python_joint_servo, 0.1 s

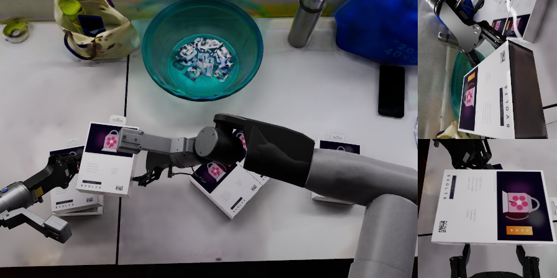R joints 75 26 -87 -99 67 43 14, 376 147 175, 7 69 -72, 99 -12 -1, 70. L joints -72 103 103 -113 5 -27 -3, 387 286 190, 66 -61 -45, -52 6 -85, 0. Camera 147 -9 1021, 32 -1 -95, -2 -100 0
right.servo_j([1.315, 0.453, -1.514, -1.734, 1.167, 0.754, 0.241])
right.gripper.move(0.070)
left.servo_j([-1.260, 1.792, 1.800, -1.981, 0.084, -0.477, -0.057])
left.gripper.move(0.000)

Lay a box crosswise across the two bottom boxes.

right.servo_j([1.303, 0.482, -1.497, -1.771, 1.182, 0.754, 0.209])
left.servo_j([-1.259, 1.741, 1.803, -1.984, 0.093, -0.487, -0.054])
